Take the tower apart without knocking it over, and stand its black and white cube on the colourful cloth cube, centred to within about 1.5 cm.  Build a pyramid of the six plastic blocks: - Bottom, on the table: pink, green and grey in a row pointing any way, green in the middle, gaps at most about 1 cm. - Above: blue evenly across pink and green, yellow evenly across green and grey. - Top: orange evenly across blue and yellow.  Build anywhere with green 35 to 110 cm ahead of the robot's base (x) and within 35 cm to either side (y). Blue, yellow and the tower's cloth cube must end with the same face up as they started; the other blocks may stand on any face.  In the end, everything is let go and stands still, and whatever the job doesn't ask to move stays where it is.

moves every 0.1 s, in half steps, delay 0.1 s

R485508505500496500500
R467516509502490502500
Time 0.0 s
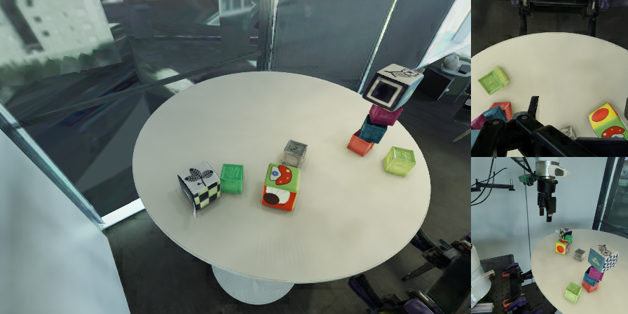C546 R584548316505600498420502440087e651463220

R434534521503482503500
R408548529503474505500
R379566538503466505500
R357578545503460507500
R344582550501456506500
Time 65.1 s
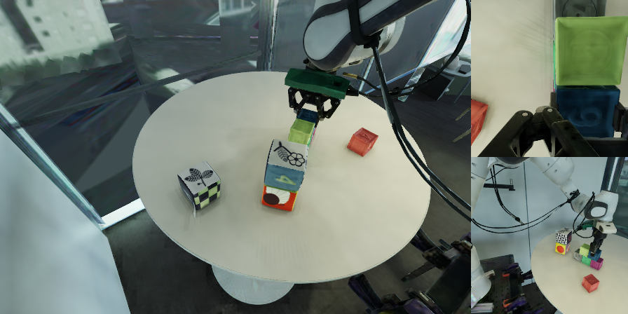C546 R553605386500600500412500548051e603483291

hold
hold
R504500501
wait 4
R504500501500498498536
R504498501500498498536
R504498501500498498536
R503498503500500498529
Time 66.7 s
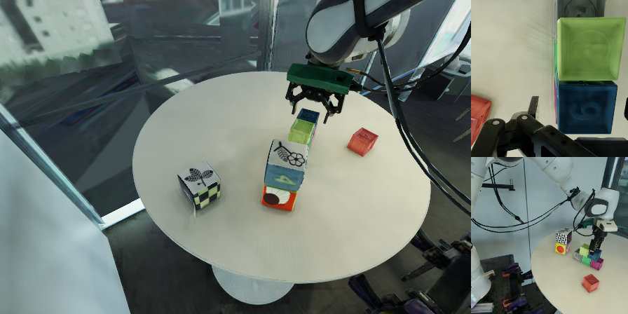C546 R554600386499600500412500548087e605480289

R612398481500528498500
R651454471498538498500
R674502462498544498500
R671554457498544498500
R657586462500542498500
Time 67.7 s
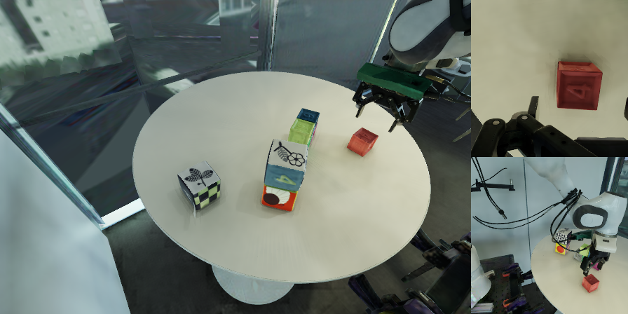C546 R598603377500600498432502574087e619470282

R497518514504508501500
R494510517504508501500
R494508519504508499500
R494506517504506499500
R494506517504506499500
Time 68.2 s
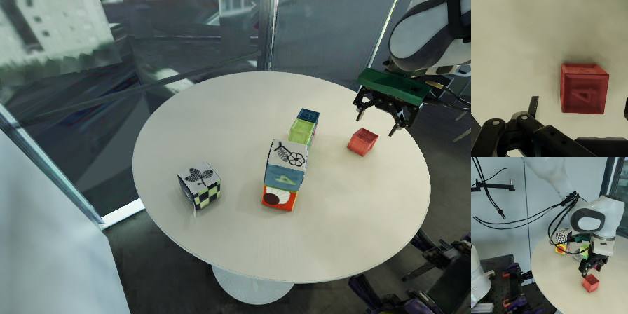C546 R599605377500600498433501575087e618470282

R495506515
R495506513
R494504509
R494500507
R495498505
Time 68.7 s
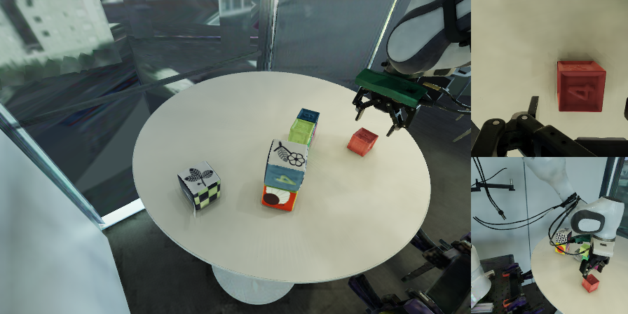C546 R599606378500600500436500577087e618471283

R497498503
hold
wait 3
R500512500
R498524502
R498540502
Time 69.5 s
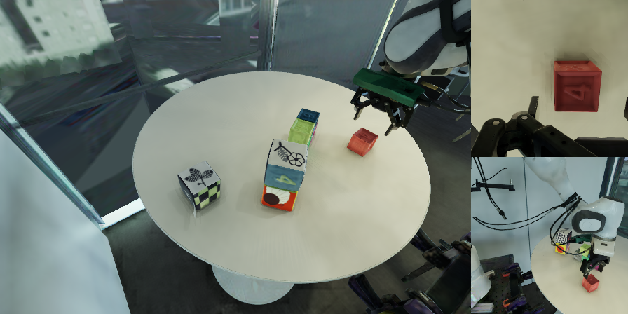C546 R598606379500600500436500576087e617472284

R497552503
R497560505
R497562505
R499552506
R499540504
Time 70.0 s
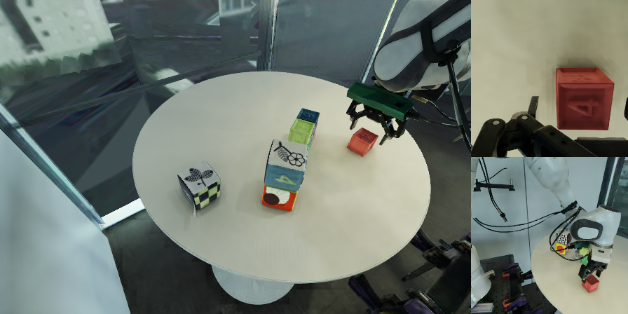C546 R598615378502600499436502577087e614475288

R501522504
R501510506
R501502506
R501498506
R501498506
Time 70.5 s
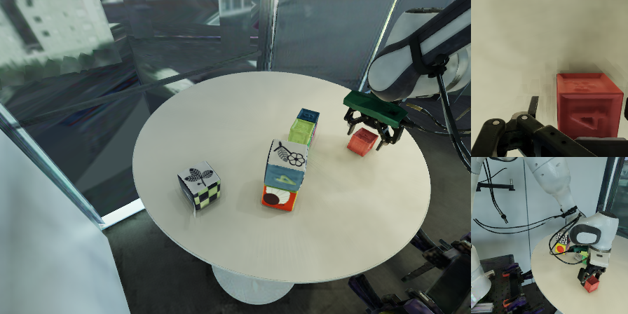C546 R598619378502600499436502577087e613477290

R501498504
hold
hold
hold
hold
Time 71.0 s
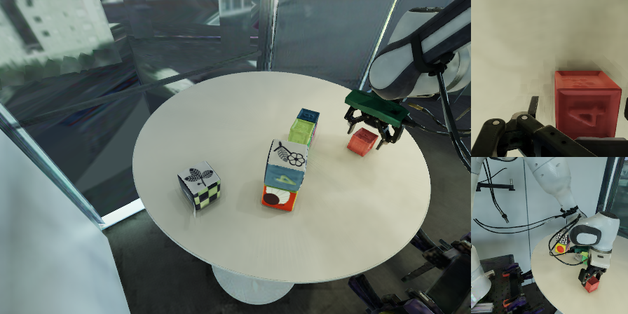C546 R598619379501600500436501576087e614477290

hold
hold
hold
hold
hold
R500498498500500500460
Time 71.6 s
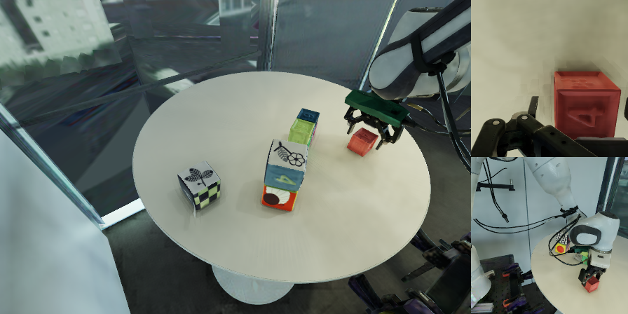C546 R598619379500600500435500576087e614477291

R500498498500500500460
R500498498500500500460
R500498498500500500460
R500498498500500500460
R500498498500500500460
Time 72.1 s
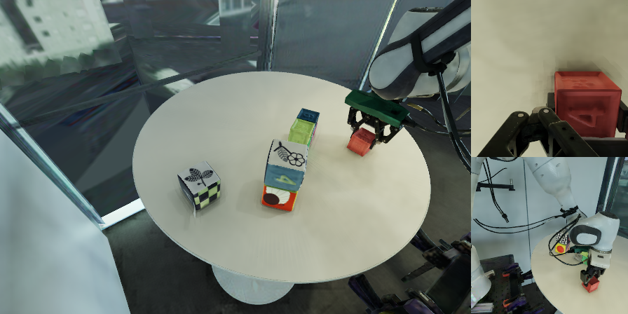C546 R598619379500600500435500576054e614477291

R501492496500500500460
R501482496500500500460
R501452496500500500460
R499422496
R485380493498496500490
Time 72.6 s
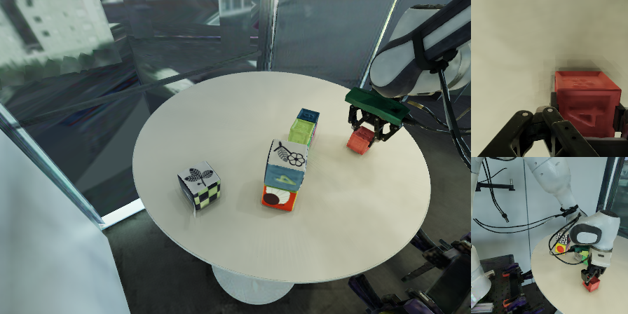C546 R597617380500600501435499576051e614476289

R472350490497492497490
R439338489497484495490
R412340491497480495490
R381368491497474493490
R362398495498470491490
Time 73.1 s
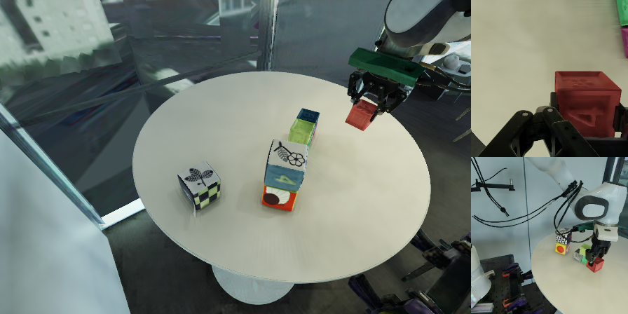C546 R586592380496600501428497570051e618469279

R347440498498466489490
R338470504498464489490
R367502510498468489490
R396524519499474487490
R440540522497482487490
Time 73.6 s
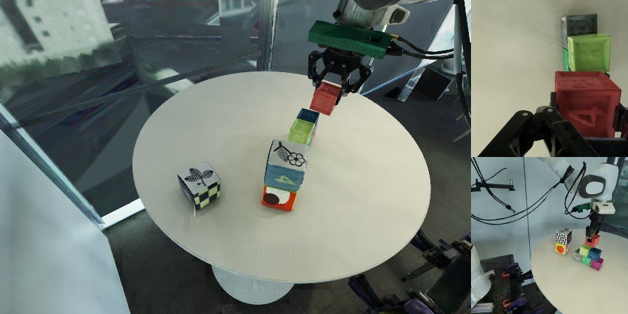C546 R556580377495600501415495553051e613469277

R470542524499488487490
R491532521498492489490
R500518518498496489490
R503506515500496492490
R503502513500498492490
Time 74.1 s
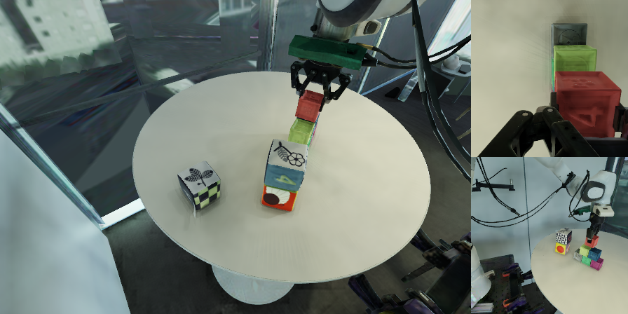C546 R550585378497600500412497548051e608473281

R506500511500498492490
R506502511500498492490
R504502509500498492490
R505504507499500494490
R503504505
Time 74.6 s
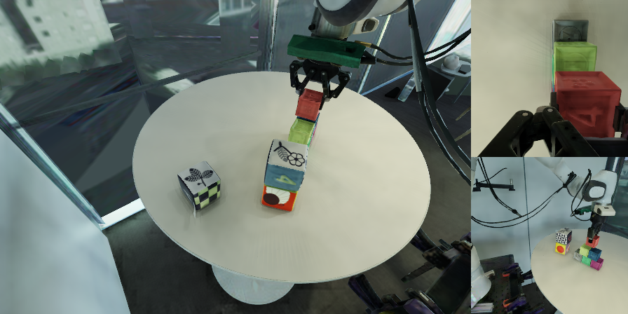C546 R550585379499600499411499546051e607474282

hold
hold
hold
R498498498
R498498498
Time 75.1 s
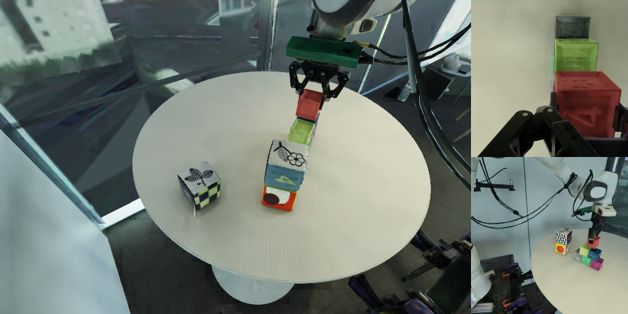C546 R550586380500600499411501547051e607475283

R499498496
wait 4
R502504498
R500512498
R500522498
R500532498
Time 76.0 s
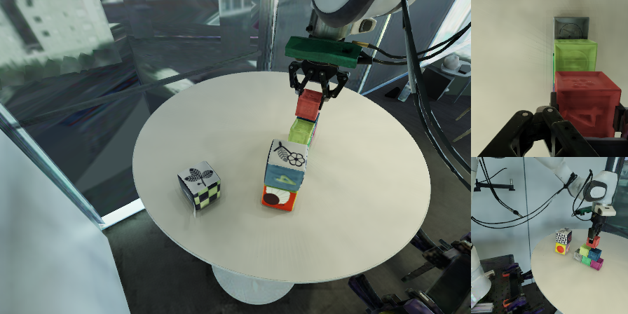C546 R550586380501600499412501547051e606475283

R500534498
R500532500
R498526502
R495520503
R495516505505500503490
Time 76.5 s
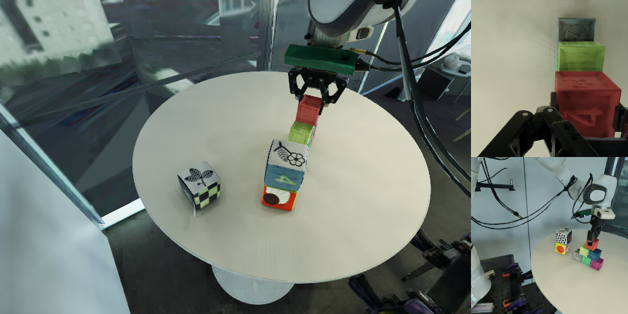C546 R551590379502600498412503547051e606476284

R495512505505500505490
R495512503505500505490
R495510503
R495510503
R498508500
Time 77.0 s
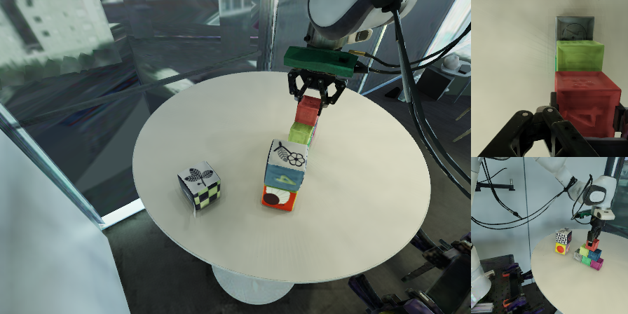C546 R551591380501600499412502547051e605476284

R498506498
R497502497
R497498497
R497498497
R497498497
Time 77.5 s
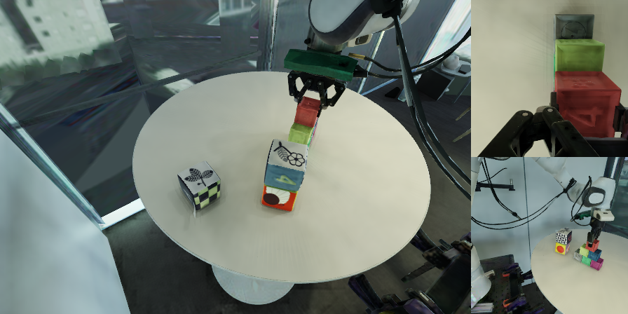C546 R551592380501600500412501547051e605476284

R497498497
R497498497
R498498498
R498498498
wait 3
R500498498498498500537
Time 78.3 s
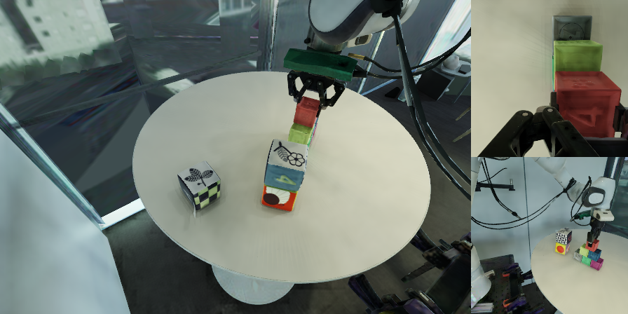C546 R550592380500600500412500547051e605476284

R502498498498500500537
R502498498498500500537
R504498499498500498529
R506484499498500498521
R507470497498500498512
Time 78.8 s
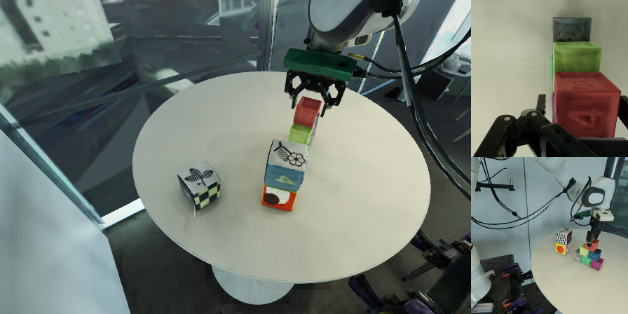C546 R550592380500600500412500547079e606476284

R510442492
R513420486
R522394476
R529378467
R534392464
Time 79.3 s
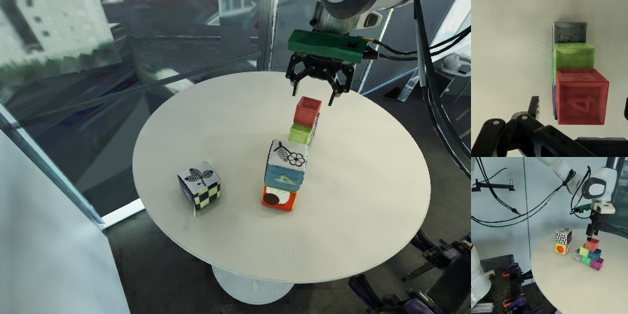C546 R550580378498600499412499547087e609472280

R536412465
R537450469501500494500
R536478473502500492500
R530496482502500492500
R524504491500500490500
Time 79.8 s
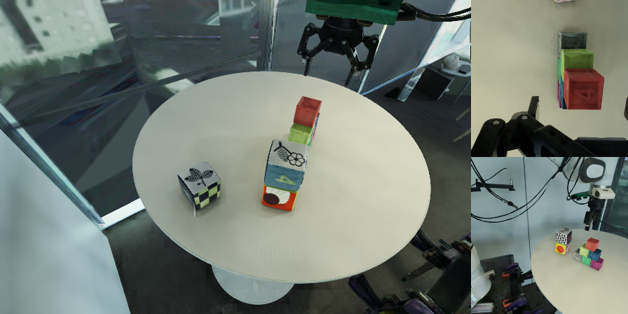C546 R553566372496600499412497547087e615467272

R518504500502500492500
R516502503502500492500
R515500505502500492500
R513500505502500492500
R511500504502502492500
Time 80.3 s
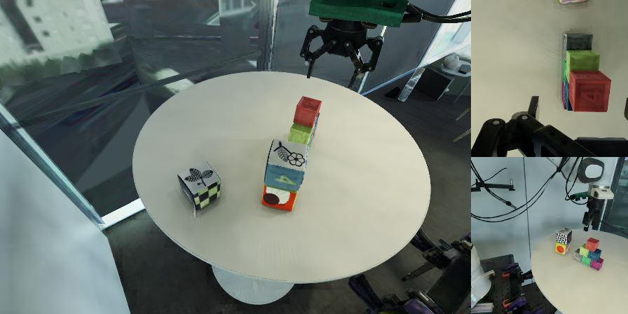C546 R554566371498600499411498546087e616466271

R508500502501502494500
R504498501
hold
hold
hold
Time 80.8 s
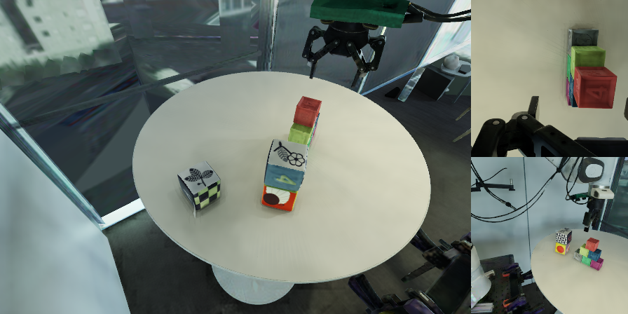C546 R556567371500600500411500546087e616466271

hold
hold
hold
hold
hold
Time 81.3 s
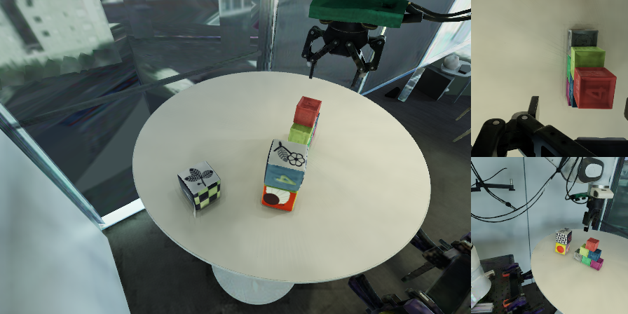C546 R556566371500600500412501547087e616466271

hold
hold
hold
hold
hold
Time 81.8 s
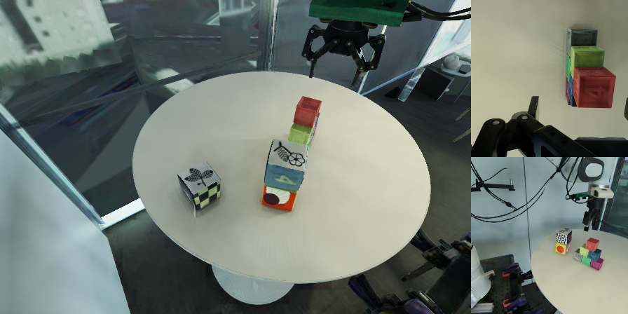C546 R556566371500600500412500547087e616466271

hold
hold
hold
hold
hold
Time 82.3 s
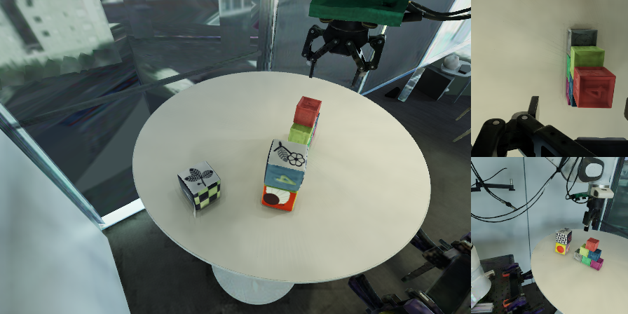C546 R556566371500600500412500547087e616466271

done
